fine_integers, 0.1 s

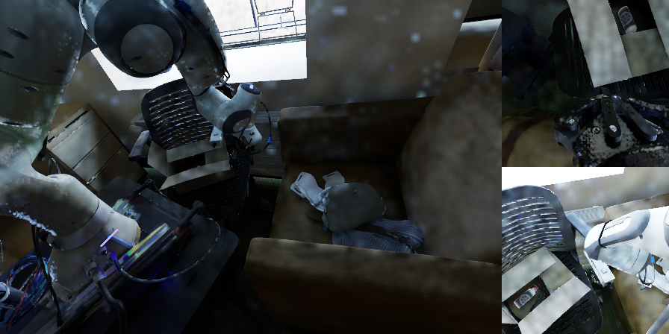R 483 -15 161, -21 38 -90, 87 49 1, 0. Camera 24 -560 797, 51 50 -70, 52 -83 -21
48254,-1456,16069,-13746,-23692,-3316,0

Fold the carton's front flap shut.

48502,-2063,13975,-13728,-22624,-3855,0
